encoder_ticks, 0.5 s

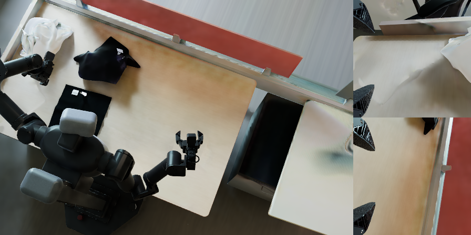R joints 4 -7 -47 -129 32 48 94, 368 -444 217, 73 32 -60, 38 -92 -3, 92. L joints 49 116 21 -101 153 46 76, 312 526 179, -15 58 -80, 5 -81 -59, 92. Camera -156 -583 2409, 25 10 -96, 38 -93 0
2098,1964,1514,584,2414,2589,3116,92,2602,3369,2285,895,3787,2568,2914,92

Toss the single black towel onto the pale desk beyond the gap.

2098,1964,1514,584,2414,2589,3116,92,2507,3296,2212,919,3759,2654,2982,92
